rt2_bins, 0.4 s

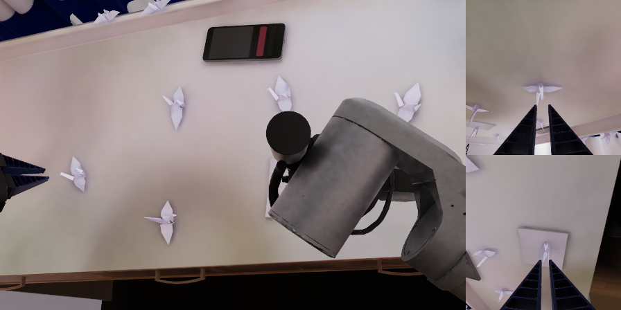R 324 -136 77, 24 13 -96, -97 10 -23, 13. L 400 355 69, 22 -37 -91, 83 56 -2, 18. Camera 139 -222 726, 35 29 -89, -1 -95 -31

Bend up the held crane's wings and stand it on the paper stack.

0 129 128 114 125 117 123 226 128 128 128 128 128 128 212
